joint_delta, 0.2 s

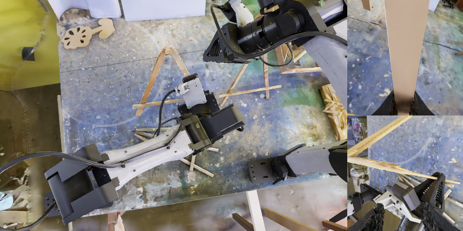R joints 19 91 98 -77 -33 22, 281 -111 279, 8 62 -78, 7 -79 -61, 38. L joints -72 114 78 -26 -48 -76, 258 -81 111, 80 -8 -59, 13 -95 30, 13. Camera 52 16 820, 20 -3 -98, -15 -99 0

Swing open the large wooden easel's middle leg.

R500500500500500500501 L500507492533517503487
